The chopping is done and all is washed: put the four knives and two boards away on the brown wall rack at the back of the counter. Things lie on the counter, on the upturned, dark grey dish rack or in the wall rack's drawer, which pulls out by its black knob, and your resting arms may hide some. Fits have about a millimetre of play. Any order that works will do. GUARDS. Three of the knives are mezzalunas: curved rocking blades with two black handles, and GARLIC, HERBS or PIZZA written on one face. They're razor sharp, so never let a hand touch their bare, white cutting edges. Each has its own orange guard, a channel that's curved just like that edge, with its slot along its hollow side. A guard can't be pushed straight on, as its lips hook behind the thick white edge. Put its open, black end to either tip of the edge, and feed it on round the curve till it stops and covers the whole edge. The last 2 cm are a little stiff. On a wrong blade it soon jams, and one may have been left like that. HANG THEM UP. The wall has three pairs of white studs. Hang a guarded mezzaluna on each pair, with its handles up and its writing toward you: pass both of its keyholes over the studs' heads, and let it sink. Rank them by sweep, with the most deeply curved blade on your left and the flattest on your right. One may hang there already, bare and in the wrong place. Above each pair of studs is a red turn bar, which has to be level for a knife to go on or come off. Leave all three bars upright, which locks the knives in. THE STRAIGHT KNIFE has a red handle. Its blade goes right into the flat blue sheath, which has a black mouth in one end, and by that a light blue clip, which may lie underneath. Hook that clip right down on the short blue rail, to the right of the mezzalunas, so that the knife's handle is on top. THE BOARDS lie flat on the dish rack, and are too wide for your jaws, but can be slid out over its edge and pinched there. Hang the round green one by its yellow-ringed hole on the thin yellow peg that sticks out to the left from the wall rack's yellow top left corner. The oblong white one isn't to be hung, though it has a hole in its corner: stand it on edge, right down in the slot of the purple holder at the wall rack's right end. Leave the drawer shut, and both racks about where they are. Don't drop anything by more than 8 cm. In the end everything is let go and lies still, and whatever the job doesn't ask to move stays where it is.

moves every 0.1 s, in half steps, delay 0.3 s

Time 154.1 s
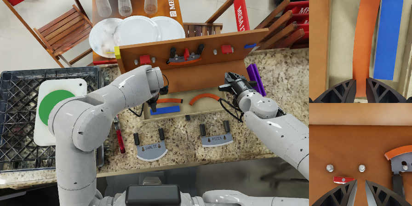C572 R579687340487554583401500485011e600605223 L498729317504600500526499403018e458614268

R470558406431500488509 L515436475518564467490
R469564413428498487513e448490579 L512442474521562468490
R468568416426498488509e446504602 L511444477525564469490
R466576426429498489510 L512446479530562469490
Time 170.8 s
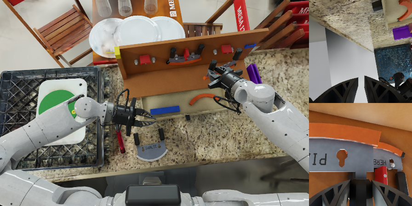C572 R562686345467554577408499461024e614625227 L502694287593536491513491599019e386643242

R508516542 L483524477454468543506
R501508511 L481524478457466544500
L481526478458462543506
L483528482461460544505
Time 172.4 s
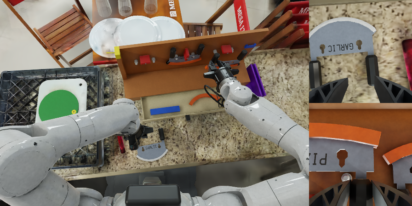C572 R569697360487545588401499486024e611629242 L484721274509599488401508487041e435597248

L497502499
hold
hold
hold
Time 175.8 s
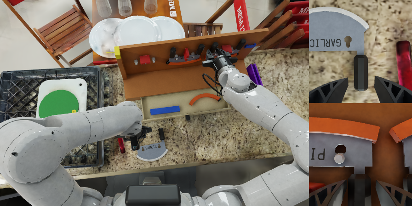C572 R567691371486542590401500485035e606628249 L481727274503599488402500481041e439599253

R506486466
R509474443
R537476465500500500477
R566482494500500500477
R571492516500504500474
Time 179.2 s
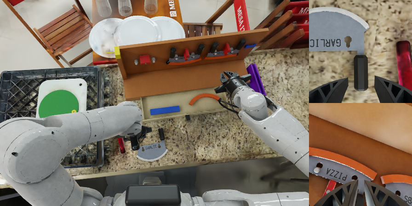C572 R577696343488561579414533461009e614624226 L481727274503599488402500481041e439599253

R476524476474446448508
R473526475474444453506
R473524479474440457508
R470528478473438460505
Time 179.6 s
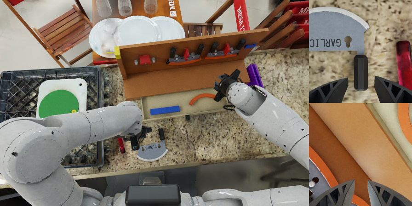C572 R570702337490579561454551427017e601610233 L481727274503599488402500481041e439599253

R473528479473438464507
R470530478471436470505
R471530480470434474508
R468532479471432476506
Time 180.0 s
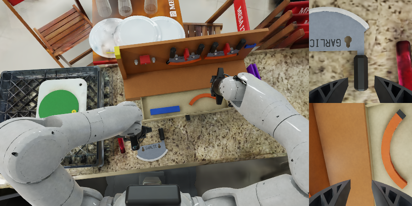C572 R564707331494592539508540409026e587603243 L481727274503599488402500481041e439599253

R466536478469430481500
R462540476469430486500
R465550481479452492500
R465556481485470496500
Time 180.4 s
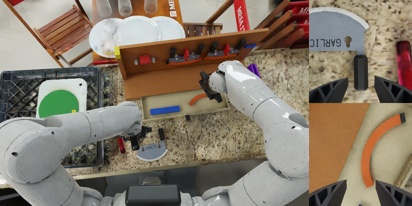C572 R558714326497599515558514420035e577605253 L481727274503599488402500481041e439599253

R480536485492484497500
R491510495
hold
hold
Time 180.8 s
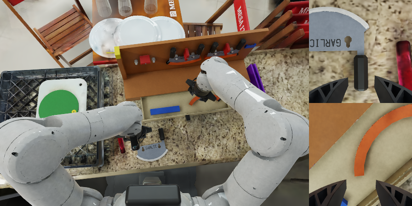C572 R551724322500600500581500441035e570610263 L481727274503599488402500481041e439599253

hold
R501526502500502500500 L500526496
R503552503500504500500 L499552494501498502500
R506566499 L499564487
R507564501 L500564487
R504552500 L499552489e505536540
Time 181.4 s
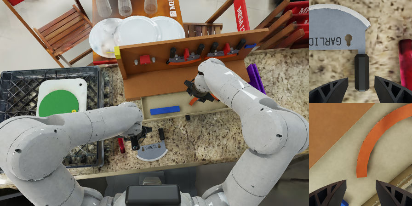C572 R550727322500600501581500442035e570612265 L481730274503599489402500480041e440601255

R504540498 L500540491e499532531
R502524499 L502524495
R504516498 L503514497
R503508501 L501506502
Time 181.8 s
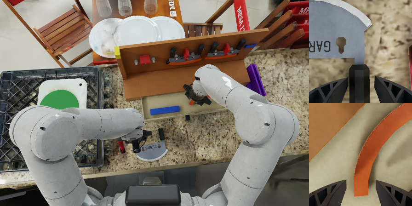C572 R551739322500600500581500441035e569618269 L481741272501599489402499480041e443607262

R503504501
R503500501500502500465 L501502502500500500460
R502502499500502500465 L500502500500500500460
R502502499500502500479 L501500502500500500473
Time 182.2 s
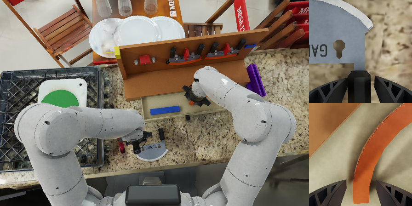C572 R551741322500600500581500441035e568620271 L481744272502599488402499480041e443609264

R502502499500500500483 L501500502500500500477
R502500499500500500483 L500500500500500500477
R502500499498500501483 L499500498500500500477
hold
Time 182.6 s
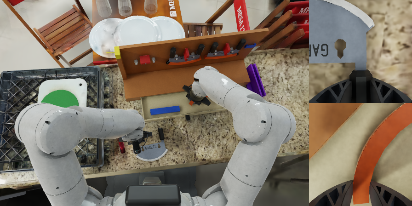C572 R551741322500600500580500441017e568620271 L481744272502599488402499480024e443609265

hold
hold
hold
R491456500499500503490 L503458507501502497490
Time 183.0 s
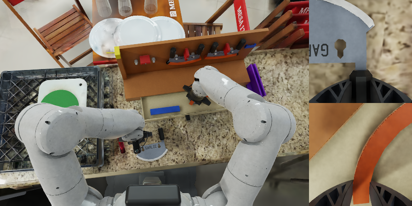C572 R551741322500600500580500441017e569619270 L481744272502599488402499480024e442608263

R482410504500500504490 L505416515500504496490
R463376519502502523490 L513390542504518476490
R447372520499502540490 L517384560509532458490e373488435
R446370525498504554490 L516388572516536449490e348522442
R438370524497504565490 L519396570518540443490
R440372523497504570490 L516406568522540442490
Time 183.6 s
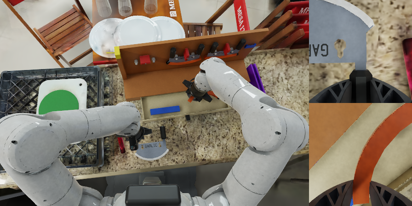C572 R546724322488599497580507440017e572614265 L482728275511599487401510492024e432604255

R438374524496504572490 L516412568526538442490
R435380521494504573490e570564503 L514420564530536442490
R434384519491504572490e564576510 L511424563533534443490
R427376518490504575490 L508428560536530444490
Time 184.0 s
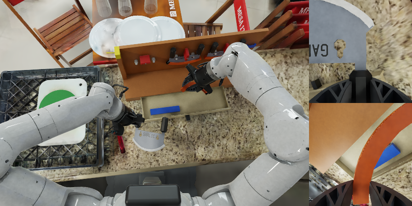C572 R532697326443582493566541437017e584616260 L486707289545589491415545527024e404614246

R426380516493502571490 L509430562539528447490
R424386513494500564490 L507432563542524448490
R423390509493500561490e506554522 L505434564545520449490
R413394503495500542490e496534520 L505432568548516451490
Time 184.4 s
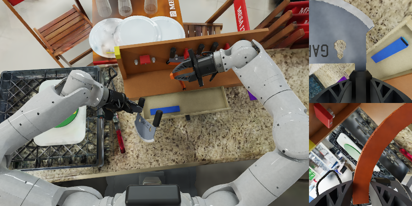C572 R517672329409540491535564431017e594628262 L489691301575566496450561562024e389635244

R411398497497498528490 L507430572549512453490
R414424485501496513490 L508440565534508469490
R425460475 L507452558517502484490
R459480482e498496501 L507468534507500492490
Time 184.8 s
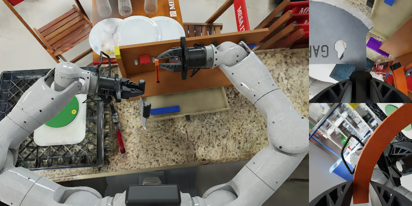C572 R503653331401506491511568427017e595635265 L491676313593537501480548585024e388642246

R485494491e504508500 L502490510
R500496500
hold
R500496500
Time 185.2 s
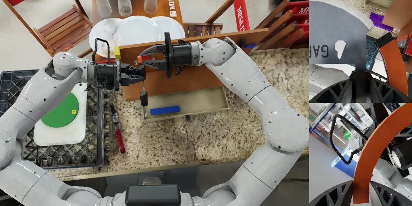C572 R489643328401501490508569428017e590632267 L492666324598521502490535593024e392642252

R499496498
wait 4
R501504506493500499490
R503510512485500496490
R502516514480500496490
R499516512479500498490
R498520510477500497490e498522510
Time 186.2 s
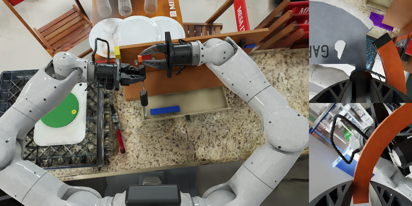C572 R489642328401501490508567427017e591633267 L492666324598521502490535593024e392643252

R499522512474500496490e498522510
R501516511479500498490
R499514507484500499490
R497514503487500500490
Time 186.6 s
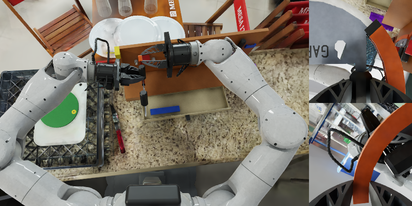C572 R489646331401502490510553416017e590636269 L492666324598521502490536593024e392643252

R497512503487500500490
R497512503488500499490
R497510503488500499490
R499512503488500499490
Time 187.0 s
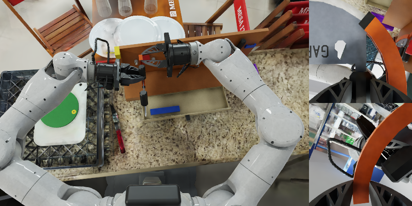C572 R489649333401502490510543410017e589638270 L492666324598521502490536593024e392643252

R498516501488498499490
R498512501493498499490
R498508501
hold
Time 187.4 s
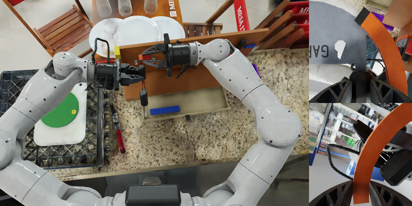C572 R489650333401502490510535407017e589639271 L492666324598521502490536593024e392643252

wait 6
R502514504484500499490
R501526506468502497490
R502538508456502496490
R500544504449500495490
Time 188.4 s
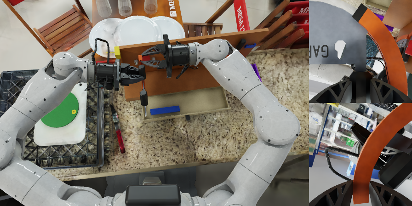C572 R489652334401502489511531406017e588640271 L492666324598521502490536593024e392643252

R500548500449500495490
R500548496449500495490
R502548490447500496490
R503546488447500496490
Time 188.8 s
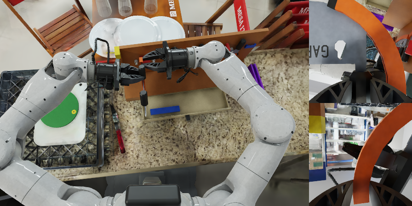C572 R489660335401502490510498401017e588643272 L492666324598521502490536593024e392643252

R502544481448500493490
R503542479449500495490
R505536478456500496490
R504530476461500496490
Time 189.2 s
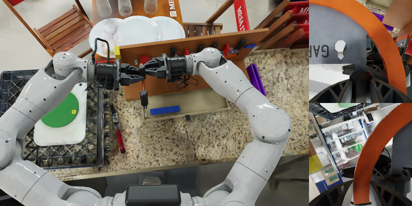C572 R489670333401501489509459409017e589646273 L492666324598521502490536593024e392643252

R503522479467502495490
R503518483474502496490
R502508490488500499514
R501500497497500499507
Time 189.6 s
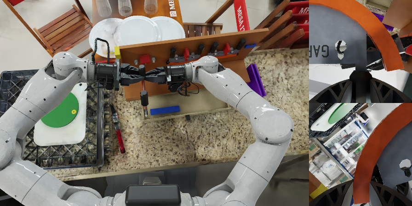C572 R490677328401501489507432427017e591647271 L492666324598521502490536593024e392643252

hold
hold
hold
hold
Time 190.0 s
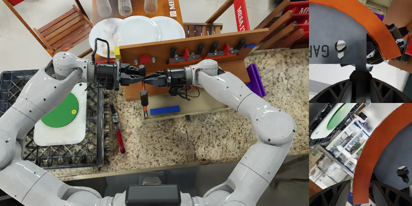C572 R490679327401501489506426433025e592647271 L492666324598521502490536593024e392643252

R498492505512500501500
R494486511521500503500
R492476517528500504500
R493476519532500503500
R497482512521500503482
R498488505510500502482
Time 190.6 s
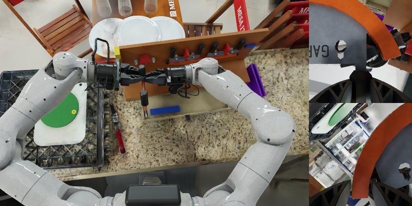C572 R490677328401501490507432427024e592647271 L492666324598521502490536593024e392643252

R499500498500500500491
R499504494491500500500
R500516485474500496500
R503526479463500495500
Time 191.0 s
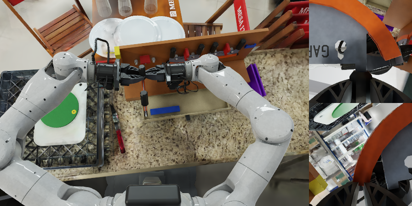C572 R489674330400501490507444418005e590647272 L492666324598521502490536593024e392643252

R503522479468500497500
R502516481475500498500
R501514484477500497500
R501514484477500497500
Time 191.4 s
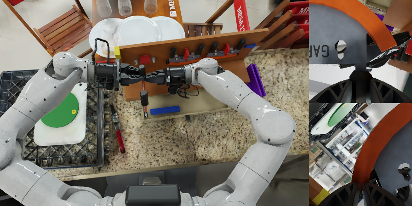C572 R489678327401501490506429430003e592647271 L492666324598521502490536593024e392643252

R502516479479498497500
R502514481481498498500
R500510487486500498500
R499508489488500499500
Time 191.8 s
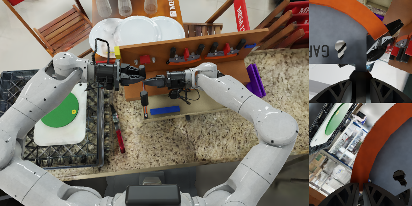C572 R490680324401501490505418444003e594647269 L492666324598521502490536593024e392643252

R499508489493498499500
R498508490
R501502502511498499500
R505496511522498501500
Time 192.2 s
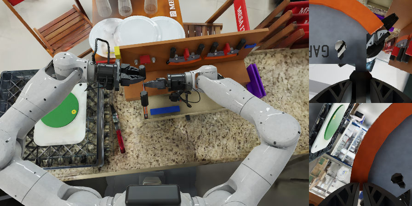C572 R490681323400501491504413451003e595647269 L492666324598521502491536593024e392643252

R547496511513498500500
R587500508498500501500
R597504515496504500500
R585502512497502499500
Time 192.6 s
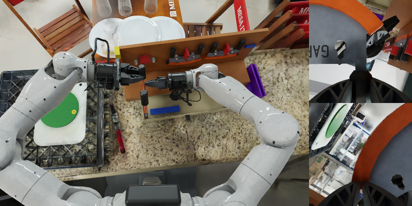C572 R492680323401501489505417444003e595647268 L492666324598521503490535593024e392643252

R545500506
R513500505
hold
hold
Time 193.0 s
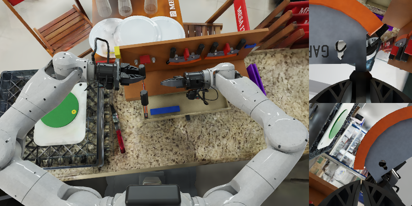C572 R508681324401501489505416446003e600648264 L492666324598521503490535593024e392642252

R529512496492508482506 L492494517493486519490
R559526490483518464506 L484488536485470535490
R563528489472524453509 L446476545494456540490
R546530485460526450507 L414480546502446543490
R536526483455528455510 L388478530509442538490
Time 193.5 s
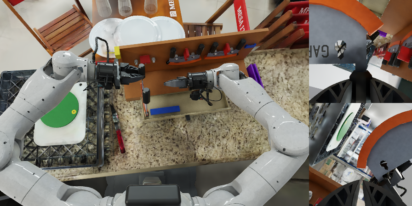C572 R513684325401511493494413450006e603645261 L491667327595531509479539590024e391641250

R535530484452530458507 L381474509514444535490
R532534483451532461510 L394466498520442533490
R530536484453534460507 L419454491525442530490
R531538486453538460510e423390500 L470468503529440529490
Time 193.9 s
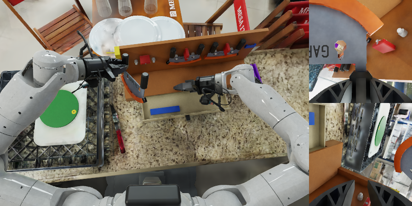C572 R523691323411545505455412484017e608635249 L472665335570557543436526572024e387636239

R532540488454542462507 L510484522532436527490
R534542487455546464510 L552536527532440523490
R534542487455548464507 L579580528533444518490e603418633
R531540486456550467509e429466513 L584624510523456511490e626448653
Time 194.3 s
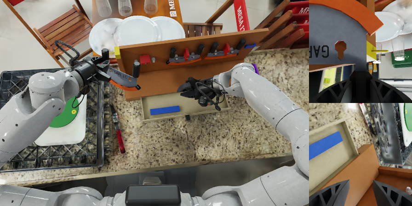C572 R529698320427568506436429530029e598617248 L458658338532556576408501539024e385635231

R527540487459552468507e454486515 L581638498519466507490e647480657
R515538489460554476510 L566644491515476500490
R511544491461554478507 L552634494517480494490
R515554489460556485500 L527612510512488492490e605530570
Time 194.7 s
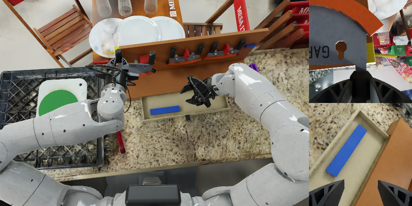C572 R536706318448586504443462573041e580604251 L469671343494536593400491497024e403623253

R513562490462558493500 L512586525509498491490e566524538
R511562491475530512500e537550538 L499534522507500497490
R506558493487502528500e564566534 L500514504
R503534497494500520500
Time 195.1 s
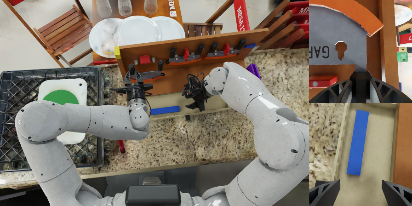C572 R538715316459591497478493597049e573606256 L477694345484526595401499484024e426628272

R502512499 Le511490499
Le511490499
L503496503
hold
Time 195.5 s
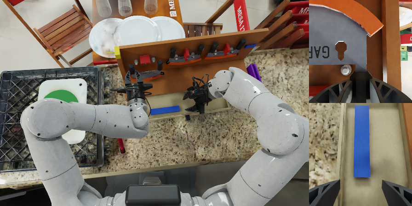C572 R540724314449586492485500599049e580614262 L477697346484525596401500484024e428629274

hold
hold
hold
hold
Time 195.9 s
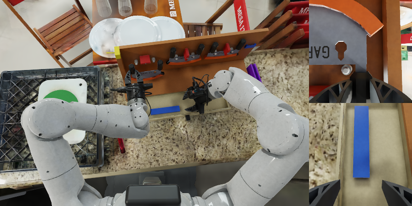C572 R539724314449586492485500599049e580614262 L477697346484525596401499484024e429629274

hold
L497480508504500500490
L495458518508500498490
L493454528
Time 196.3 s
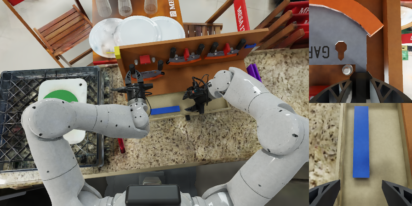C572 R539724314449586492485500599049e580614262 L477697346484524596401499484024e429628274

L493460532e498474486
L492478530e507480492
L495488527
L496502520
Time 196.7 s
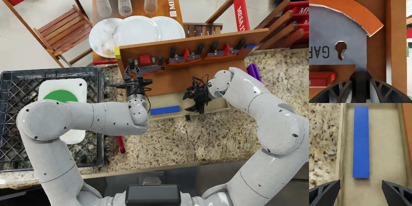C572 R539724314449586492485500599049e580614262 L476691350485522596401500484024e428626272

L496504515
L495502513
L497500512e511494499
L498500510e513492499
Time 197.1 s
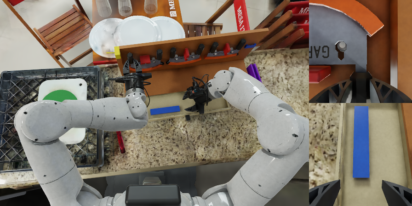C572 R539724314449586492485500599049e580614262 L476689355485521597401501484024e429624272

L500498509
L500498504
L498498505
L498498505
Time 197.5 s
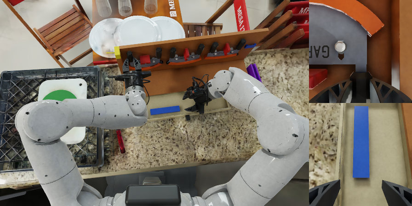C572 R539724314449586492485500599049e580614262 L475689357484521596401501484024e430624272

L498498505
L498498505
L498498505
L498498505
L498498505
L498498505
L498498505
L498498505
L498498505
L498498505
L497498503
L497500503
L499504503
L498508501
L498512501
L497516499
L497514499499498503514
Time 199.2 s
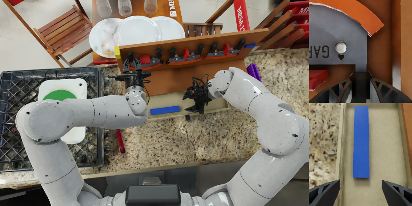C572 R539724314449586492485500599049e580614262 L475690357485521596401501484024e430624272

L497512499497498503513
L497510499498500501510
hold
hold
